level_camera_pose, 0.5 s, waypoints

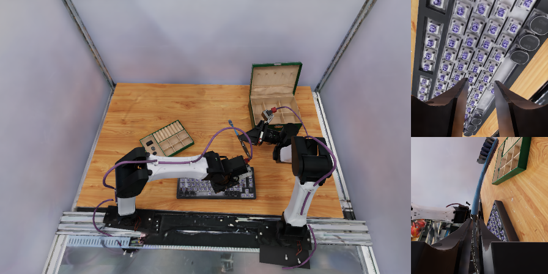R 132 819 488, -94 -2 34, 8 96 28, 9. L 29 890 305, 21 96 20, 35 12 -93, 31. Camera 954, -2 86 51, 100 3 0
R533705372406498534508596528009 L507723326521596520535512407031

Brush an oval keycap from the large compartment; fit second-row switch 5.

R533705372406498534508596528000 L490718339517589543575517436032
